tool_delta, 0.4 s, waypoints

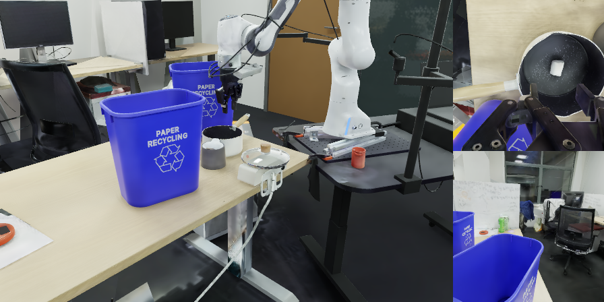R 10 419 1392, 1 100 2, -64 2 -77, 52. Camera 593, 0 40 92, 100 1 0

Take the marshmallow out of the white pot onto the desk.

R483526540497501514501
